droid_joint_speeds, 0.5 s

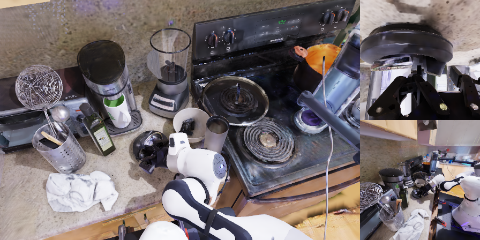R joints 52 -81 -122 -155 -75 163 -48, 432 -57 51, 62 57 -54, -68 73 -1, 56. Camera -12 -60 832, 57 -18 -80, -31 -95 0

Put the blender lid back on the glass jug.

[0.02, 0.02, 0.00, 0.00, 0.03, 0.02, -0.01, 0.37]
